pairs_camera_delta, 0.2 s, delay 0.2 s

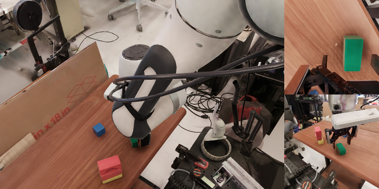R -16 133 845, -1 67 74, 34 70 -63, 72. Camera 741, 0 -68 -73

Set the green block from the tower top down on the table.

position x=+6 y=-51 z=-63 rotation rx=-0.5 ry=+0.3 rz=-0.4 grip=+12
